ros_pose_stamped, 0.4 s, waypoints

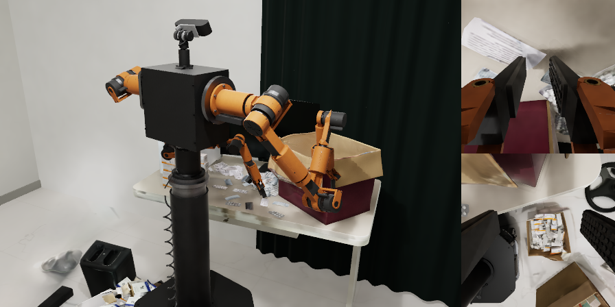R 374 -404 215, 25 1 -97, -1 -100 -1, 73. L 479 -24 32, 34 -20 -92, 50 86 -1, 23. Camera -1033 -1088 918, 72 61 -34, 64 -76 0
right_pose: {position: {x: 0.3736, y: -0.4036, z: 0.2150}, orientation: {x: -0.992, y: 0.005, z: -0.126, w: 0.007}}
right_gripper: {position: 0.0726}
left_pose: {position: {x: 0.4792, y: -0.0243, z: 0.0315}, orientation: {x: 0.254, y: 0.946, z: -0.055, w: 0.192}}
left_gripper: {position: 0.0233}

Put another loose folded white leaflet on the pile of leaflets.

left_pose: {position: {x: 0.4602, y: -0.0550, z: 0.0272}, orientation: {x: 0.261, y: 0.942, z: -0.059, w: 0.201}}
left_gripper: {position: 0.0253}
